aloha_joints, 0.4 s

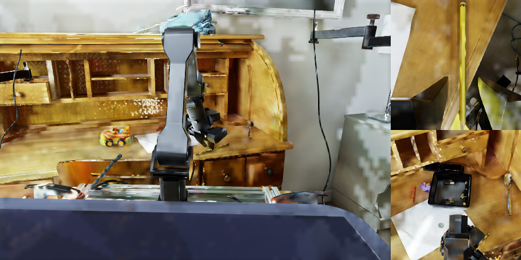R joints -6 114 66 -25 15 39, 400 -85 24, 27 -29 -92, -74 -68 0, 33. Camera -542 -67 378, 95 3 -30, 3 -100 0
[-0.100, 1.988, 1.153, -0.428, 0.265, 0.687, 0.38]

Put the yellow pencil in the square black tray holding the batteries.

[-0.099, 2.007, 1.140, -0.394, 0.266, 0.685, 0.39]
